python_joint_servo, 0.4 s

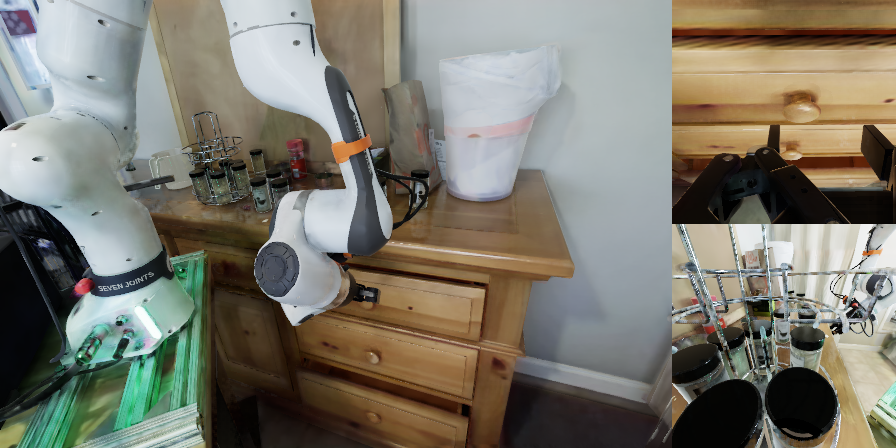R joints -10 29 -13 -148 109 130 6, 402 -43 -116, 51 51 -70, 72 -69 2, 61. Camera 208 -588 357, 25 85 -45, 94 -33 -10
arm.servo_j([-0.175, 0.513, -0.219, -2.579, 1.897, 2.263, 0.108])
arm.gripper.move(0.061)

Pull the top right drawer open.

arm.servo_j([-0.172, 0.564, -0.206, -2.553, 1.912, 2.265, 0.111])
